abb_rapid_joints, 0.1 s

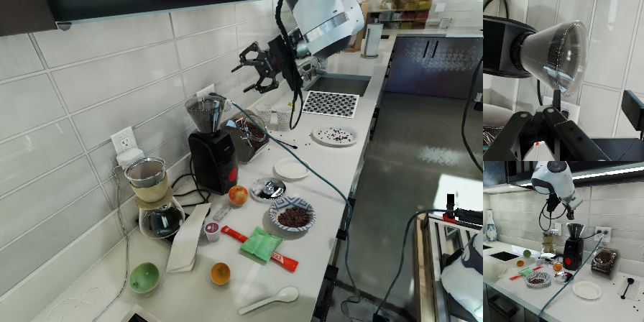R joints -28 -1 14 -120 84 156 -10, 682 -143 408, 86 20 -48, 46 14 88, 64. Camera 303 534 626, 42 -72 -55, -88 -47 -6
MoveAbsJ [-28.1,-1.3,13.8,-120.2,84.4,156.2,-9.6], vmax, fine, tool0;
g_MoveTo 64.2;

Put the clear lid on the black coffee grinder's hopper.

MoveAbsJ [-28.4,-1.7,13.0,-121.3,81.8,153.3,-7.2], vmax, fine, tool0;
g_MoveTo 63.6;
